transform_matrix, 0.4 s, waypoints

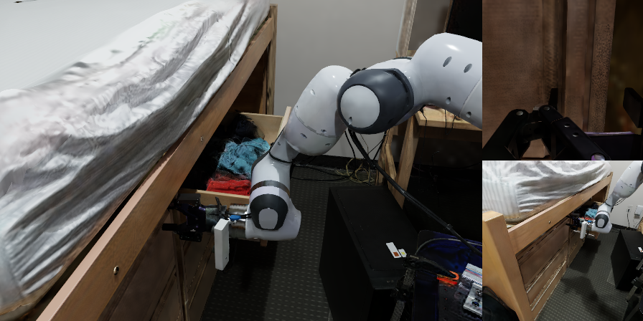R 792 -92 741, 94 33 1, -2 1 100, 67. Camera 276 618 1414, 33 -79 -51, -92 -39 0
matrix: -0.331 -0.019 0.943 0.792 0.943 0.012 0.331 -0.092 -0.018 1.000 0.014 0.741; gripper: 0.067

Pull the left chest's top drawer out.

matrix: -0.339 0.008 0.941 0.811 0.941 -0.001 0.339 -0.088 0.004 1.000 -0.007 0.736; gripper: 0.068
